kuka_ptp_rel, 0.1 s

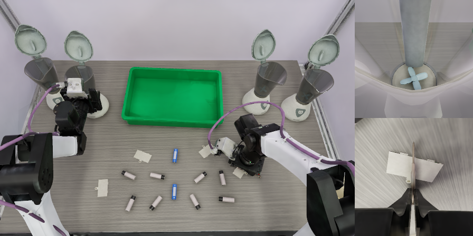R joints 16 100 60 -50 -2 -51, 268 -250 17, -1 4 -100, 92 -39 -2, 4. L joints 4 119 54 61 5 0, 547 325 93, 100 -2 -8, -2 -100 1, 62. Camera -3 7 850, 50 -1 -86, -1 -100 1

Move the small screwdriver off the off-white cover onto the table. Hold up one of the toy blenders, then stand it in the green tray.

R: PTP_REL {A1 -0.31, A2 0.02, A3 2.03, A4 -2.14, A5 0.00, A6 -0.32}
R: GRIP(0.0)
L: PTP_REL {A1 -0.02, A2 -2.04, A3 0.39, A4 -2.90, A5 -0.01, A6 -0.11}
L: GRIP(20.7)
